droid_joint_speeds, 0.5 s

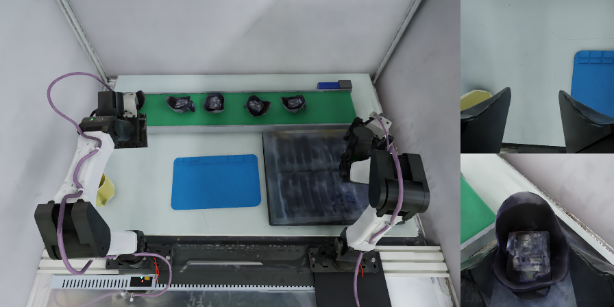R joints -8 99 31 51 32 8, 394 -444 89, 74 -63 -23, -65 -76 2, 76. L joints 3 78 67 -47 -1 1, 315 326 174, 54 3 -84, 6 -100 0, 56. Camera -173 9 950, 50 2 -86, 1 -100 -2

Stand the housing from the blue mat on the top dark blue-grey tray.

[0.01, 0.00, 0.00, 0.01, 0.01, 0.00, 0.24, 0.00, 0.00, 0.00, 0.00, 0.00, 0.00, 0.34]
